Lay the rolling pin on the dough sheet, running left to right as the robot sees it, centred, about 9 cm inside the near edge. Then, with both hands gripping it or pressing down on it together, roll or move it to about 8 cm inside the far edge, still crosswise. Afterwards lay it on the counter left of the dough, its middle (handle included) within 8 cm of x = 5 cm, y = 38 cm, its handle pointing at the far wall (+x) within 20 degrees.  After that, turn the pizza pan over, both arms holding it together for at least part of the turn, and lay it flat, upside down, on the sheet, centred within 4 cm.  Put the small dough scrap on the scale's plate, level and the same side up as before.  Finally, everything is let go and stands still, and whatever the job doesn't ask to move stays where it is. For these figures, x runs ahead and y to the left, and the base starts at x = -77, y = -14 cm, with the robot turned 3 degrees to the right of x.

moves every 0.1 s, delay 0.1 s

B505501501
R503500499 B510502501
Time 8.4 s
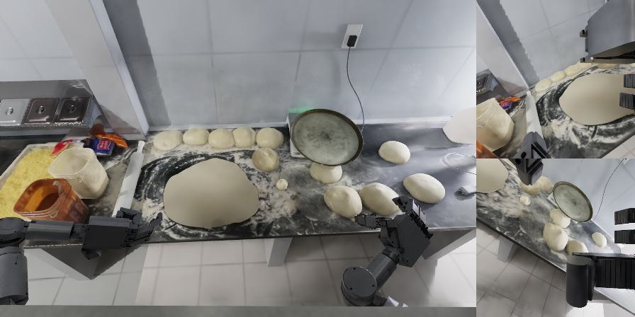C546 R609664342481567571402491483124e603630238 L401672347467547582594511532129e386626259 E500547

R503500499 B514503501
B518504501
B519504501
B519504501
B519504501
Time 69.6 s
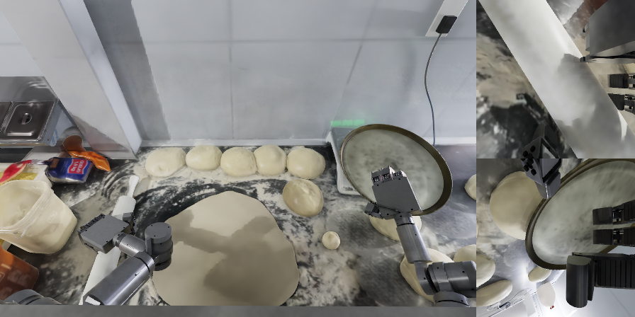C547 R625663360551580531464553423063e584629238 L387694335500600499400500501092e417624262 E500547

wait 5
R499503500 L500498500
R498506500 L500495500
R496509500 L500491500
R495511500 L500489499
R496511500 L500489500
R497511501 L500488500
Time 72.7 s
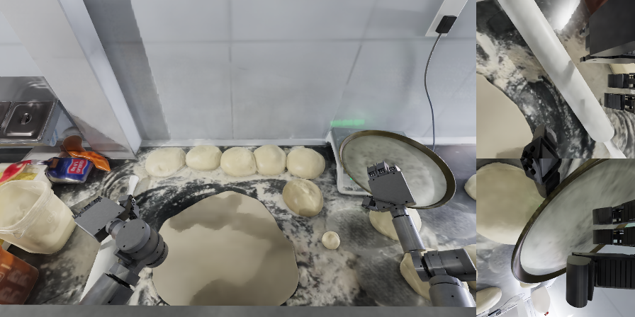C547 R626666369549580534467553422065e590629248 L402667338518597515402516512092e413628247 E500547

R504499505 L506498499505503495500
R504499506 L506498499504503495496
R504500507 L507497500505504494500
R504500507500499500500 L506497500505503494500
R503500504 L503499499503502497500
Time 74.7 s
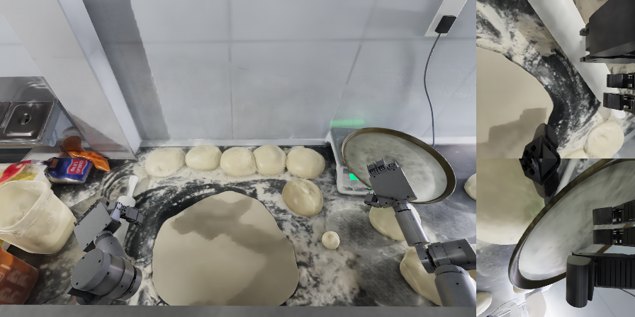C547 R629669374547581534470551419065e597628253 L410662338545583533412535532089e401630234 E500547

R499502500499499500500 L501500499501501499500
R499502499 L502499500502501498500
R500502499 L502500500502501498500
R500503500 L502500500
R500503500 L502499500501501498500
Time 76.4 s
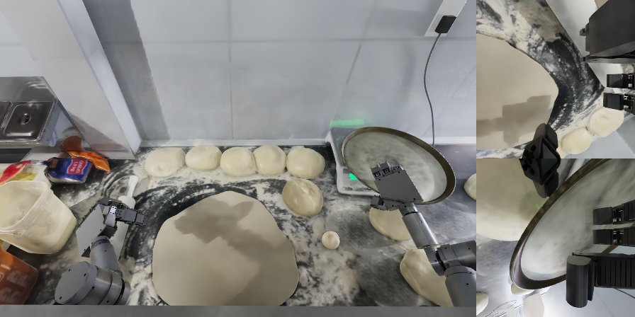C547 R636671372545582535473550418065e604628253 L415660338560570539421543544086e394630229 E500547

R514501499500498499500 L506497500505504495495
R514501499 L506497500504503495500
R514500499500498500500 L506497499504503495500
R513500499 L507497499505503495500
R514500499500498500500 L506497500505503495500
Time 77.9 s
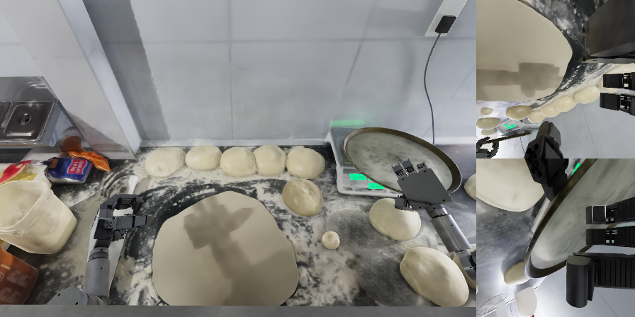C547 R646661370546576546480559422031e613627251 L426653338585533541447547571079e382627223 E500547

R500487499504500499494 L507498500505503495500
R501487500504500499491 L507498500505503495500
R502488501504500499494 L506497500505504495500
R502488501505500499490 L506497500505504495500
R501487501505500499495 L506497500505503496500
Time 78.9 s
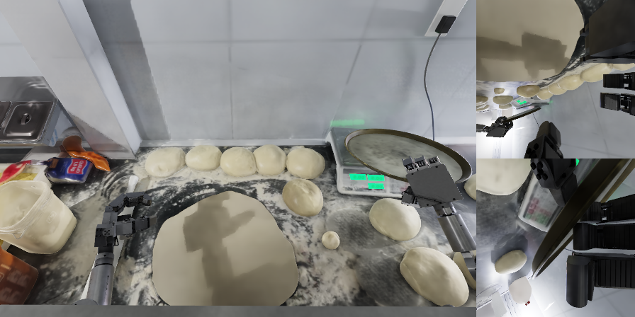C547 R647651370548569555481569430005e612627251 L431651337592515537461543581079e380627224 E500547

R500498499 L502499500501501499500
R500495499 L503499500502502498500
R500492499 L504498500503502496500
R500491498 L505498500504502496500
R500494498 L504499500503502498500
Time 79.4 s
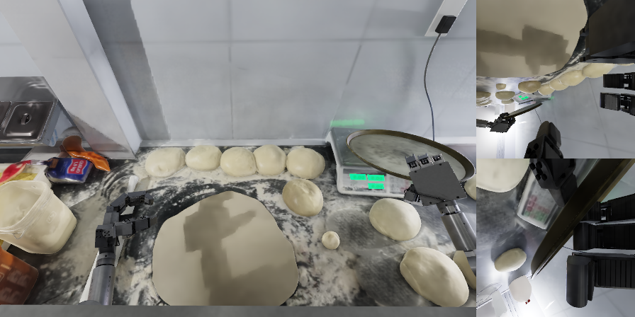C547 R648647369548569555481569430004e612628250 L433650337594508534466541585079e380627225 E500547

R500494498 L503498500503502498500
R500493499 L503498500503502497500
R499494499 L504499500503502497500
R499496499 L503499500
R500496499 L502499500501501499500
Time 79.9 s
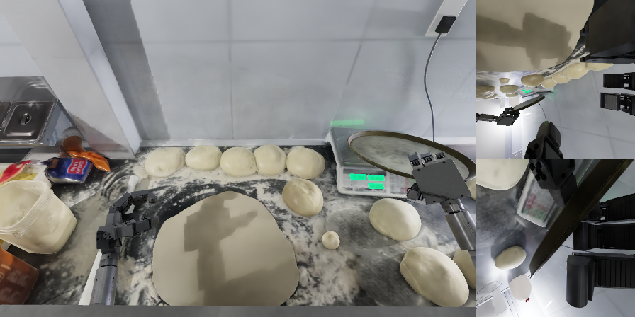C547 R648644369548569555481569430003e611628247 L435649337595502531471539587079e380627226 E500547

R500495499 L502498501502501498500
R500495499 L503499500502501498500
R500496499 L503499500502501498500
R500497499 L502499500502501498500
R500497499 L502499500502501499500
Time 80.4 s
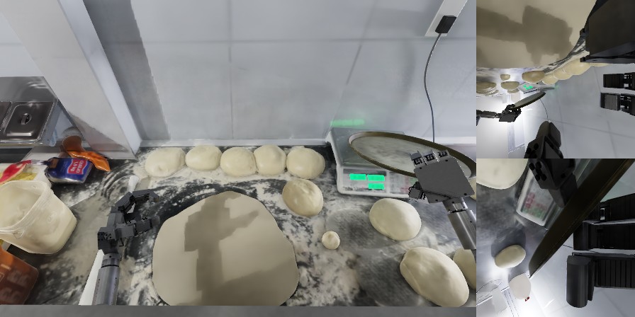C547 R648642368548569555481569430003e611628246 L436648337596497529474537589079e381627227 E500547

R500497499 L502499500502501499500
R500497500
R500497500 L501500500501501499500
R500497499 L502500500
R500498499 L502499500501501499500
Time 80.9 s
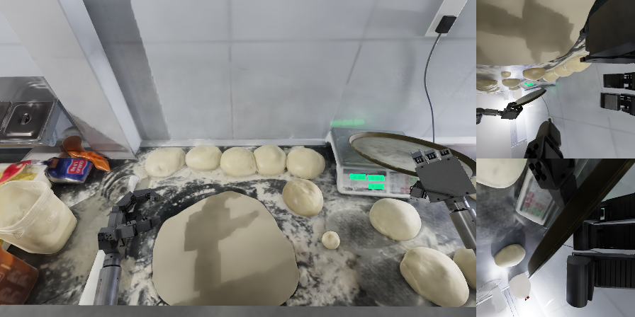C547 R647640368548569555481569430002e611628245 L437648337596495528476536590079e381627228 E500547

R500498500
R500498500 L501500500501501499500
R500498499 L501500500502501498500
hold
R500499500 L501500500
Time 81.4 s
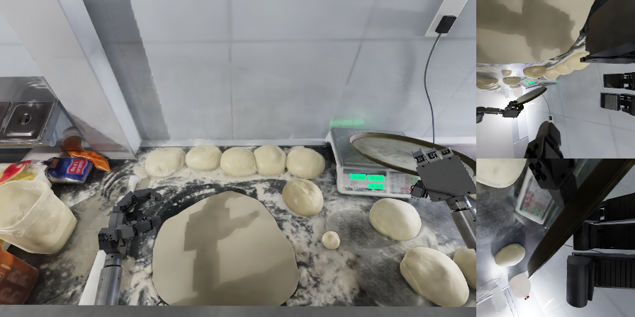C547 R647639367548569555481569430002e611629245 L437648337596493527477535591079e381627229 E500547

R500498500 L502499500
R500498500 L502499500501501498500
R500498499
R500498499 L501500500502501499500
hold
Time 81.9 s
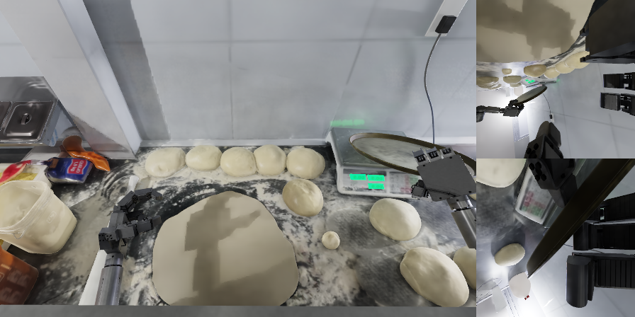C547 R647638367548569555480569430002e611629244 L437647337596491526479534592079e381627229 E500547

hold
hold
hold
hold
hold
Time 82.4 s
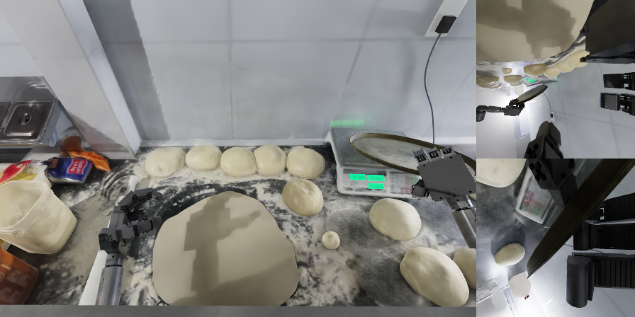C547 R647638367548569555481569430002e612629244 L438647337596491525479533592079e381627230 E500547

hold
hold
R500497501e502500500
R501488503501498500500e508499501
R503477506502496499500e516497503
R503465508503494499500e523494504
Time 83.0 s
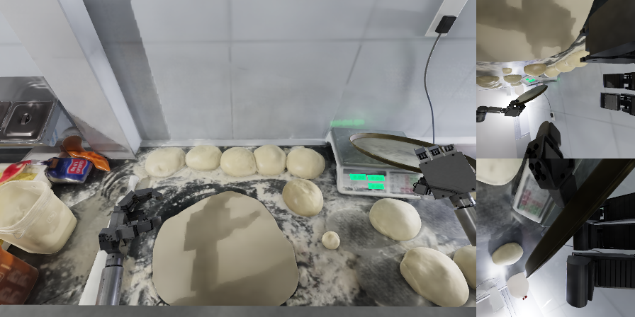C547 R648633369546568557483570430002e616627244 L438647337596491525479533592079e381627230 E500547

R501455509504491499500e529492506
R498447510504490498500e534488507
R493441508503488498500e537484507
R486438505502486498500e540480507
R479437502501485497500e543475507
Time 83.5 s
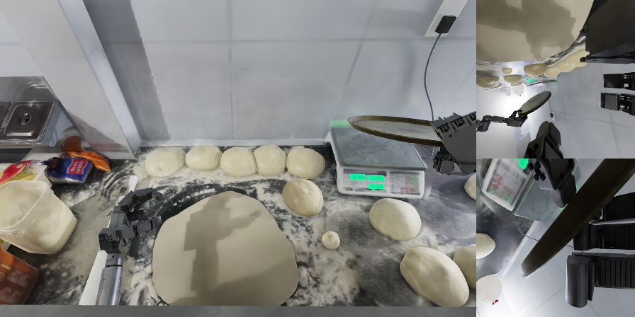C547 R644604373533564569499574432002e634620247 L438647337596491525479533592079e381627230 E500547

R472440498499483496500e543470507
R465444492497482496500e542466507
R460450487495483495500e540461505
R456459482493483494500e537458504
R455467477491484494500e534455503
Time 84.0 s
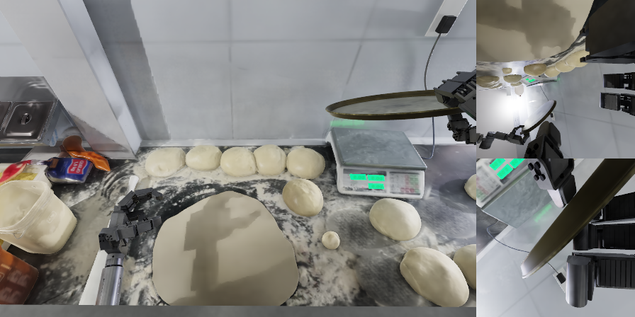C547 R620575366510571570530565430002e656598251 L438647337596491525479533592079e381627230 E500547

R455477474488485494500e529454502
R457486471487486493500e524453502
R461492469487488493500e520453500
R466498468486490493500e516455499 L500500500500500500495
R471503469486492493500e511459499
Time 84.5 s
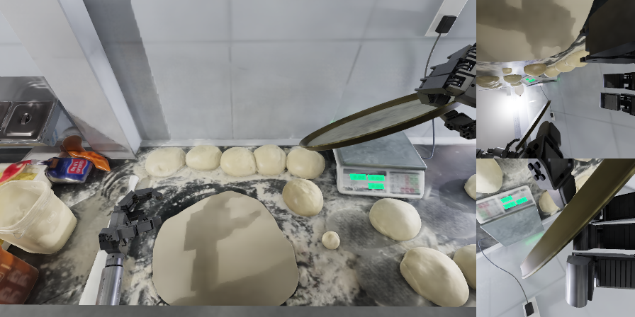C547 R600569351504585552552543426002e668577251 L438647337596491525479533592075e381627230 E500547

R477506472487494494500e508463498
R482507475488496495500e505468498
R487506479490497495500e503474498
R492505485494498496500e502482498
R496503492497500498500e501490498
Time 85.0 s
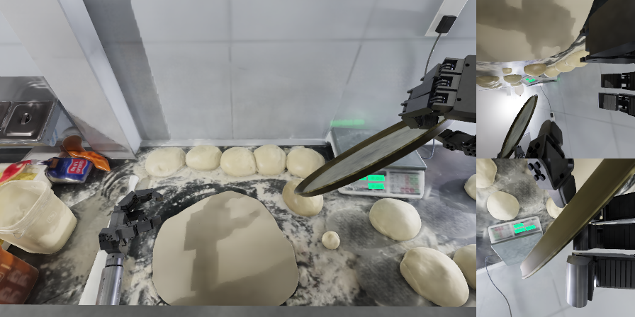C547 R590572338509593535561522424002e671561251 L438647337596491525479533592073e381627230 E500547

R498501498e500497500
hold
hold
hold
hold
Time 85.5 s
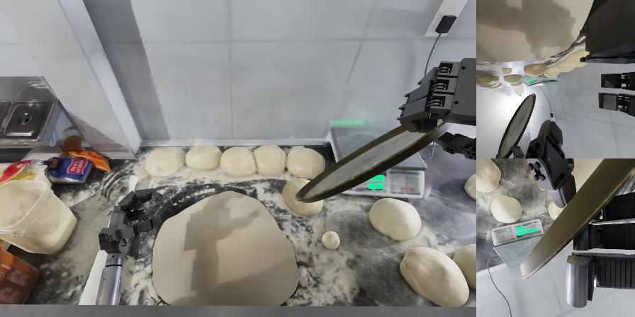C547 R590573337509594533561521423002e671562251 L438647337596491525479533592073e381627230 E500547

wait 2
R499501501499500502500e500504501
R496503506498502507500e499511503
R492505512496504513500e498520506
R487508517493506519500e496529509
R481511520490508523500e493536512
R476513523489508527500e489542514
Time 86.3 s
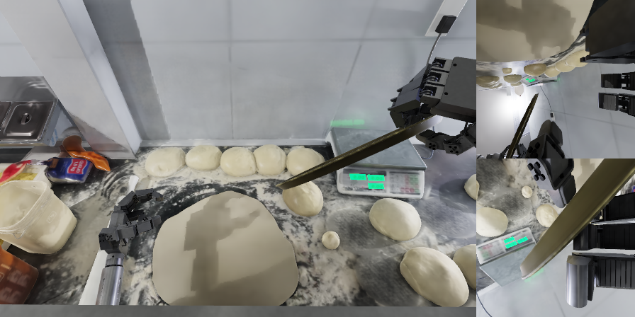C547 R584576344486596523546527416002e668572254 L438647337596491525479533592073e381627230 E500547

R471515524488508529500e484546515
R464516521485507531500e478548517
R458516520484507530500e472549518
R451514516483505530500e466547519
R448511513485504527500e462544519
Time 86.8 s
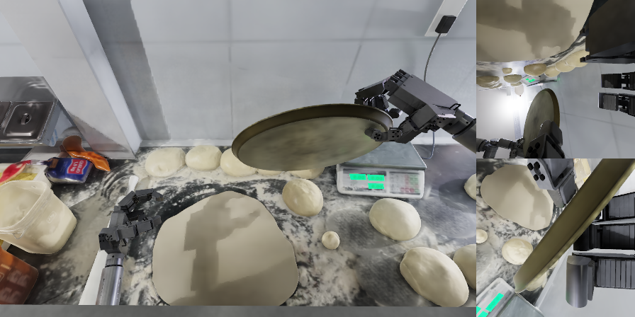C547 R561585357435576503517519403000e654597264 L438647337596491525479533592073e381627230 E500547

R444507507485503526500e459539518
R442502499484501526500e458534516
R446499497487501521500e459528514
R452495494489499518500e462522512
R459494492491498514500e468516509
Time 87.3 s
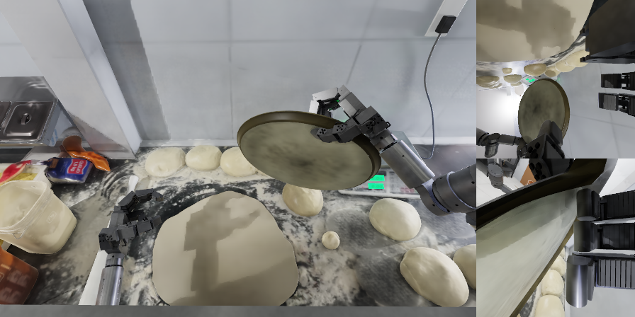C547 R536585357411545490511500401000e637612271 L438647337596491525479533592073e381627230 E500547

R469494493494499510500e475511507
R481495496496499506500e485506504
R492498498e494502502
R497499498
R498500499
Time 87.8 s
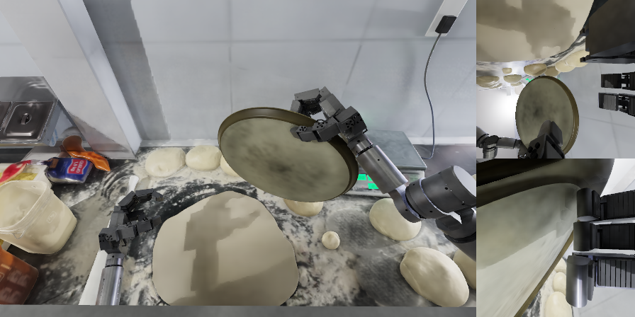C547 R528584355408536487512495401000e629616273 L438647337596491525479533592073e382628230 E500547

R498500499
R498499499
R498499499
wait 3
R499498498 L502499501
R498497496500499500500 L504498501501500500500
R496494494500497500500 L506497502503500499500
R495492493500497500500 L508496503504501499500
R495491492500497500500 L509494504504501500500
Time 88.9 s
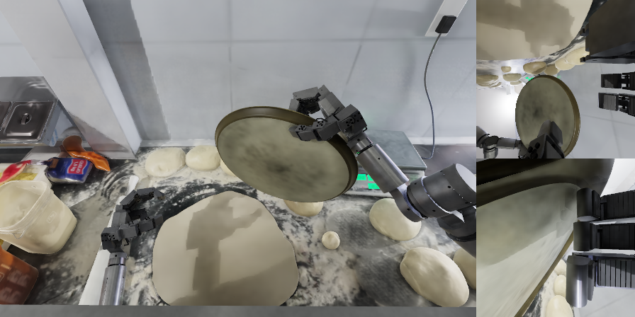C547 R526581352408535484515495401000e630614275 L440646338596489524480530593073e384628232 E500547

R495491492500497500500 L508494504504501500500
R496492493500497500500 L508495503504501499500
R496492492500496500500 L508495503503501499500
R495491492501496500500 L509495503503501500500
R495491492501497500500 L509495503504501500500
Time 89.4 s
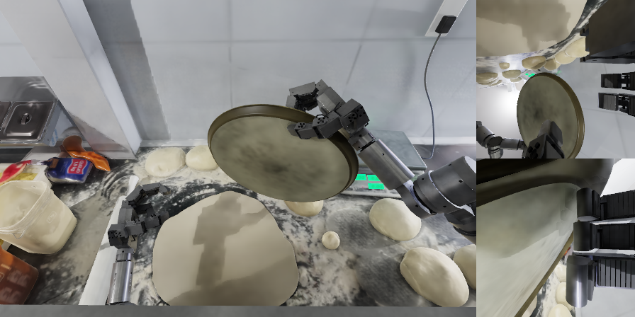C547 R523576349409535478521495402000e632610278 L445643339597486521482524595073e387629236 E500547

R495492492500497500500 L508495504504501499500
R495492492500497500500 L508494504504501499500
R496492492500497500500 L509494503504501500500
R496491492500497500500 L509495503504501500500
R495491493500497500500 L508495504504501499500
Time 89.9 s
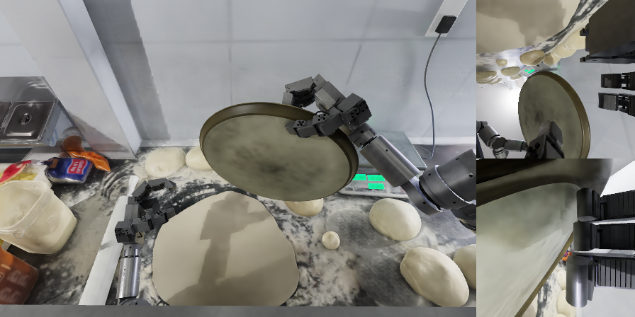C547 R520572344410535473528495404000e633606282 L449640341597484518485517597073e392629240 E500547

R495492493500496500500 L508494504504500499500
R495492492500496500500 L509495503503500500500
R495491492500497500500 L509495503503501500500
R495491492500497500500 L508495503504501499500
R496492492500497500500 L508495503504501499500
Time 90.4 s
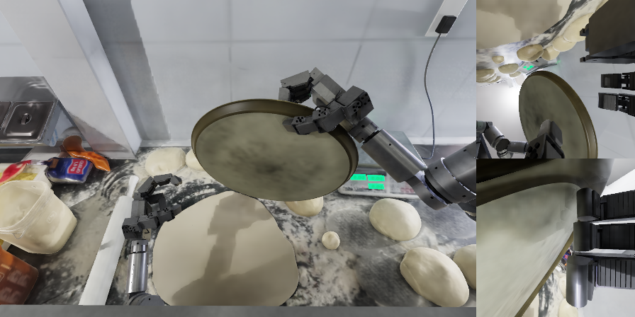C547 R518567340412535467534495406000e634602285 L454638343597481516486511598073e397629244 E500547

R496491492500497500500 L509494504504501500500
R495491492500497500500 L509494504504501500500
R495491492500496500500 L508494503504501499500
R495492492500496500500 L508495503503501499500
R495492493500497500500e497497504 L509495504503501500500
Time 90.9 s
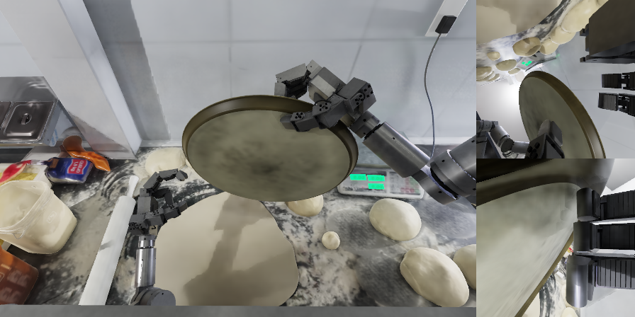C547 R515562335415535462539495408000e635597289 L458635345597479513488504599073e402628250 E500547

R495491492500497500500e497497504 L509495504504501500500
R495491491500497500500 L508494503504501499500
R495491492500497500500 L508494503504501499500
R497493494 L507496503503500500500
R498496496500498500500 L505496502502500500500
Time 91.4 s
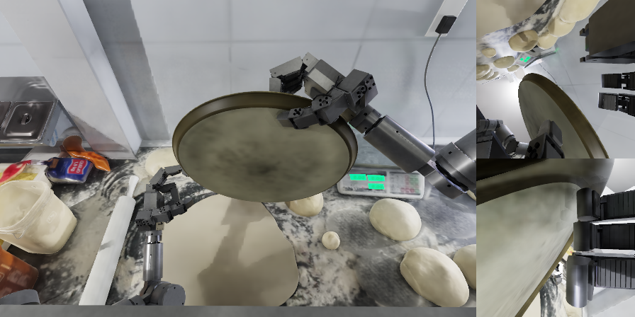C547 R513558331417535457544495411000e634594291 L463632346597477510490498599073e407627255 E500547

R498498498 L506496500
L507496499
L508494499
L509494499
L506496499
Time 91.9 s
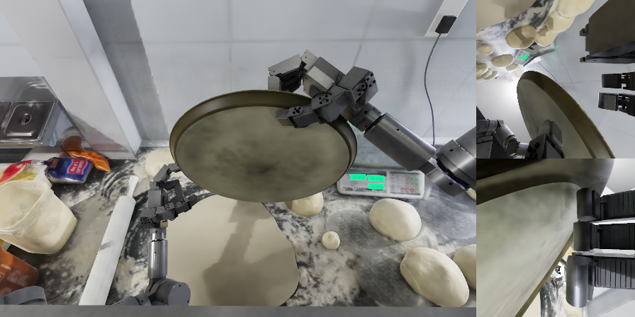C547 R512557331417535456545495411000e634593292 L466629346597477509490497599073e410626255 E500547

L505497499
L506496499
L506496499
L506497499
L506496499
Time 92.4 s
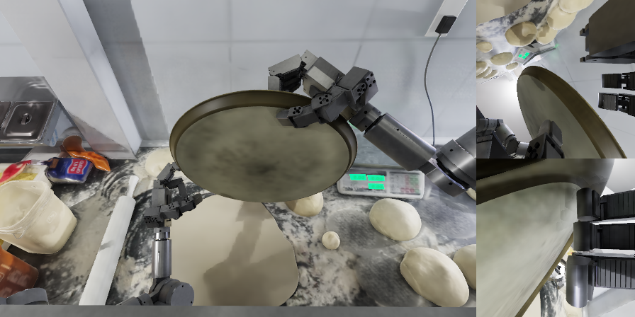C547 R512557331417535456545495411000e634593292 L469627346597477509490497599073e411626255 E500547

L505496499
L504498499
L503499499
L503498499
L503498500
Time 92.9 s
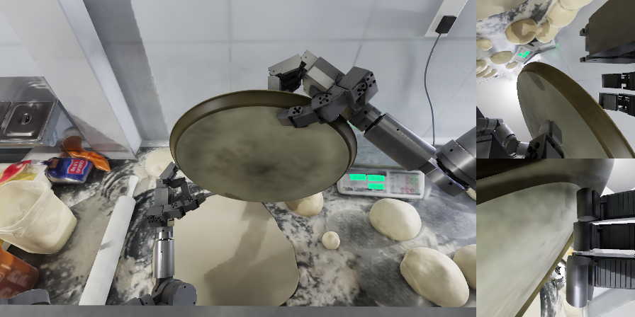C547 R512557331417535456545495411000e634593292 L471625345597477509490497599073e412626254 E500547

L503498500
L503498499
L502499499
L502499500
L502499500
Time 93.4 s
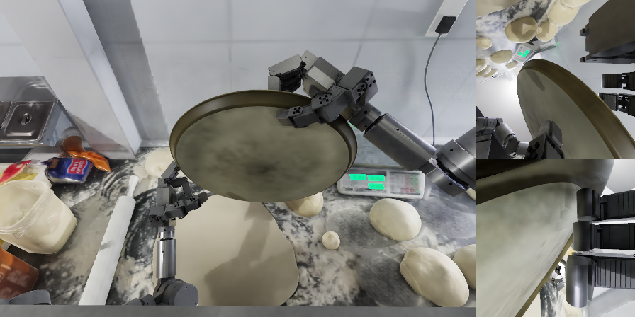C547 R512557331417535456545495411000e634593292 L473624345597477509490497599073e412626254 E500547

L502499499
hold
L501500500
L502499500
L502499500
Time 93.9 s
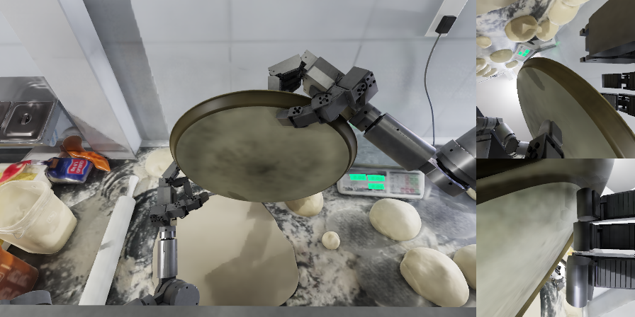C547 R512557331417535456545495411000e634593292 L474624345597477509490497599073e413626254 E500547

L502499500
L502499500
L502499500
L502499499
L502499499
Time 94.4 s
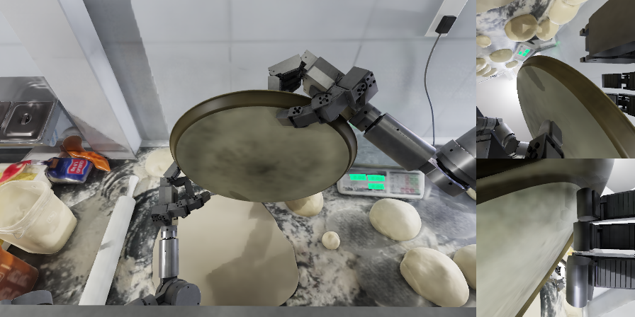C547 R512557331417535456545495411000e634593292 L475623345597477509490497599073e413626254 E500547

L501499500500500500460
L500500500500500500460
L500501500500500500473
L500501500500500500468
hold
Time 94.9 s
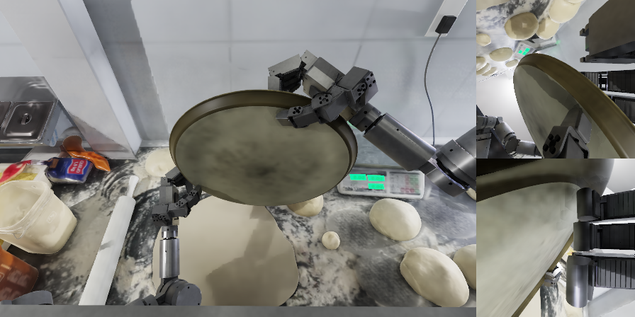C547 R512557331417535456545495411000e634594292 L475623344597476509490497599000e413626253 E500547

hold
hold
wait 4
R502505504498503501500 L497501499497501502500
R503509508496506502500 L494503498494502503500
R503511509495507502500 L493505497493503503500
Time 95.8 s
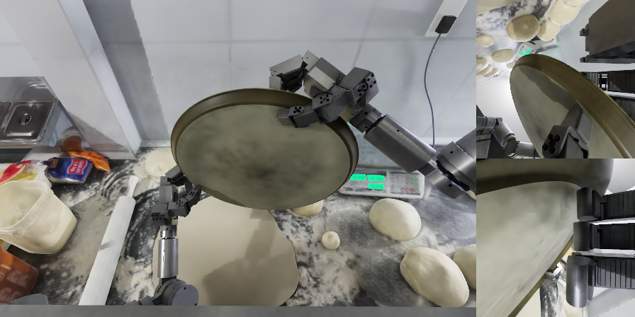C547 R513558332415532458542493410000e633596291 L474623344597480509491501600000e409627251 E500547

R502508506496504501500 L495503498495502502500
R501507506496504501500 L495503498495502502500
R502509508496506502500 L494504498494503503500
R503511508496506502500 L493505497493503503500
R503511507495506502500 L494504497493502504500
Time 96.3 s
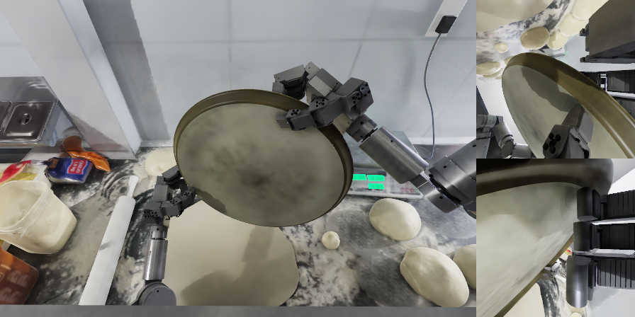C547 R514563336410526464533487407000e629604287 L471625343599486507495512599000e399629244 E500547

R502511507495506502500e486520489 L494504498493502503500
R502511507495506501500e485520488 L494504498493503503500
R503511506495505501500 L494503497493503503500
R503512506496505501500 L493503498493503503500
R502512506496506501500 L493504498493503503500
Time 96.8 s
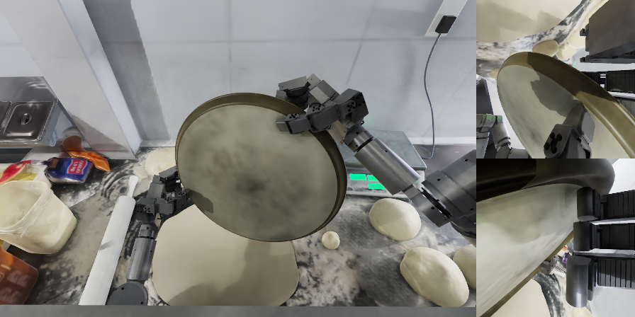C547 R516569340406520473522479405000e622613281 L467627342600497503498525597000e391629237 E500547

R502512506495505501500 L494504498493502503500
R503512506495505501500 L494504498493502503500
R503512505496505501500e485516486 L494503498493503503500
R503512505496505501500e484515485 L494503499492503503500
R502512504495505501500 L493503499492502503500
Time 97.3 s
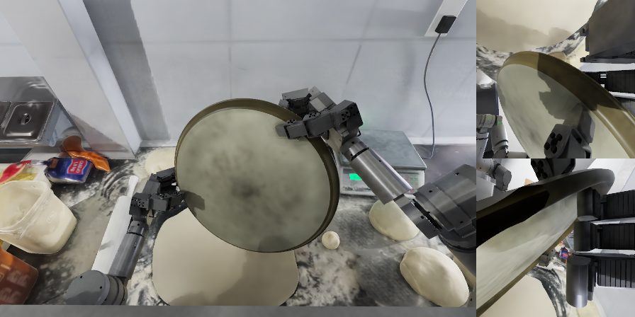C547 R517575343403516480514471405000e617619276 L465629342600505499499537593000e384628235 E500547

R502512504495504500500 L494503499493502502500
R503513504495504500500 L494503499493503503500
R503513504496504500500e487511487 L494503499492503504500
R503513504496504500500e486511486 L494504500492502504500
R502512503495504501500 L494504500493502504500
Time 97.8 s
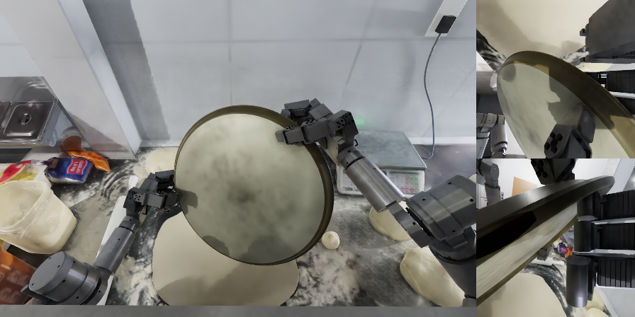C547 R519582345402515487507463408000e611623271 L462632341599512493500550587000e373624242 E500547

R502513503495505500500 L493503501493502504500
R502513503496504500500 L493504501492502504500
R503512503496504500500 L494504501493502504500
R503513503496504500500 L494504501493502504500
R502513502496503500500 L494504501493502505500
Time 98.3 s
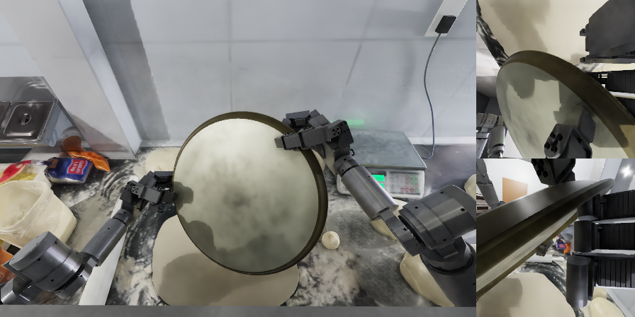C547 R520589347401513493500455411000e605627265 L459633341597519485500562579000e363617254 E500547

R502514502496503499500 L494504502493502505500
R502514502496504499500e486506487 L494505502493502504500
R502513501496504500500e485507486 L495505501493502504500
R502513501495503500500 L495505501493502505500
R503513502495503499500 L495505502493502505500
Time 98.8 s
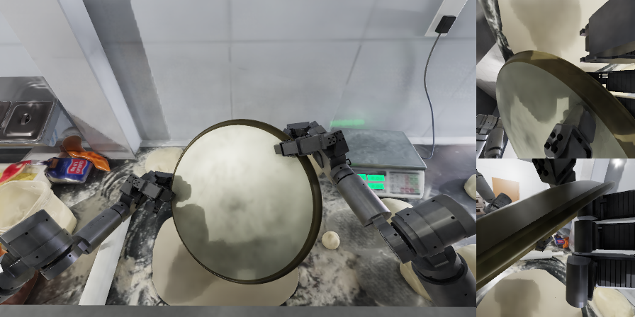C547 R521595347401513498495448415000e601629260 L457636341595525479497570571000e359611263 E500547

R502513502496503500500 L495506502493501505500
R502513501496503500500e489504488 L495506502494501505500
R502513501496503499500e488504489 L494506502494502505500
R502513501496503500500 L494506502494502505500
R502513500496503499500 L495506502494502505500
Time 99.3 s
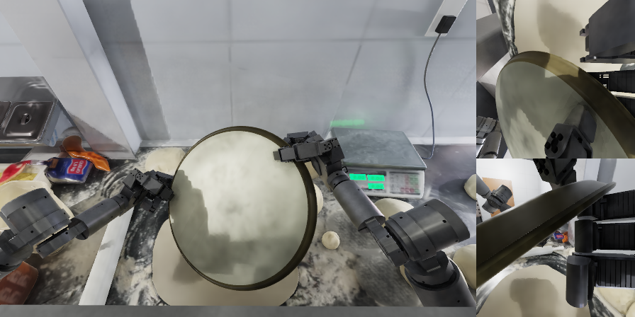C547 R521603348401514502491441419000e597630256 L454638342591531472493577563000e358606270 E500547

R502514500496503499500 L495506503494501505500
R502513501496503500500 L495506503494501505500
R502513501496503499500 L496507502494501505500
R502513500496503499500 L496507502495501505500
R502513500496502499500 L495507502495502505500
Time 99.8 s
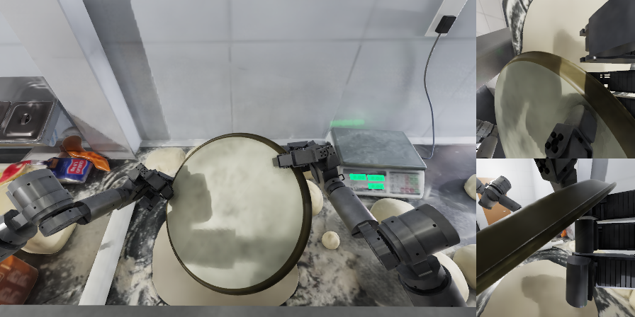C547 R522610348401516506486435425000e593631253 L453641343587536465488583555000e359602276 E500547

R502513500496502499500 L495507502495502505500
R502513500496503499500e489501490 L496507502495501505500
R502513500496503499500e489501490 L496508502495501505500
R501513499495502500500 L496508502495501504500
R501514499495502499500 L496507502495502504500
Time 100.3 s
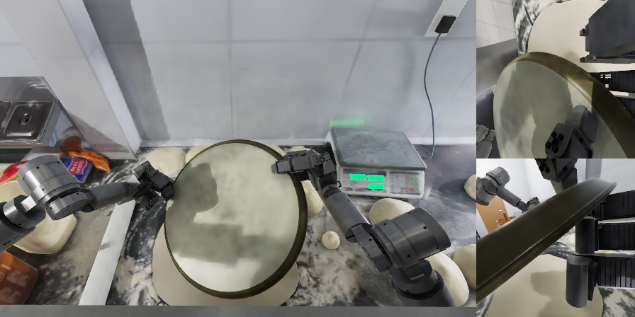C547 R522617348402517508482430431000e590631250 L451645344582539459482586547000e361600281 E500547

R502514499496502499500 L496507502495502505500
R502513499497502499500 L496507502496501505500
R501513499496502499500 L497507501496501504500
R501513499496502499500 L496508501496501504500
R502513499496502499500 L496508502496501504500
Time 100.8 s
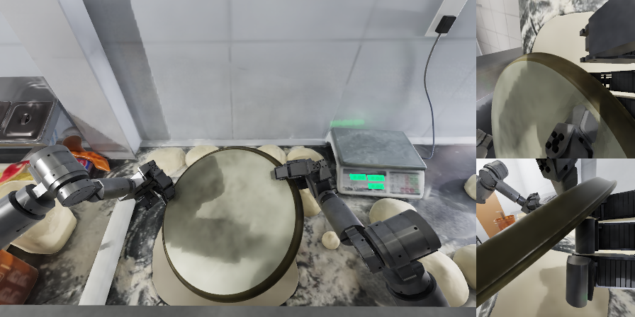C547 R522624347402519510479425437000e588631249 L450649345578542453477588541000e365599284 E500547

R502513499496502499500 L496508502496501505500
R501513498496501499500 L497508501496501505500
R501514498496501498500 L497507501496501504500
R501514498496501498500e492500494 L496508502497501504500
R501514498496501498500e492500493 L496508502497501504500
